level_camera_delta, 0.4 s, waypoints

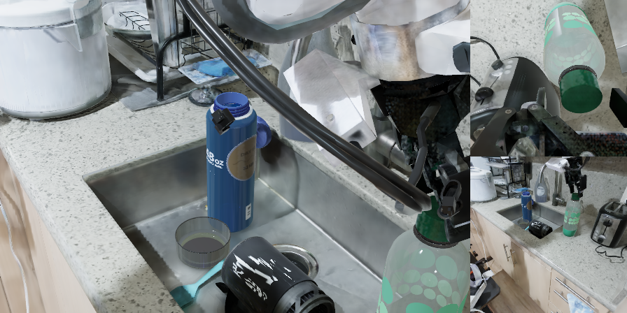R 197 342 442, 31 95 3, -13 1 99, 69. Camera 597, 0 54 84, 100 0 0

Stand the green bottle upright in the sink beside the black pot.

R500515505501504496492
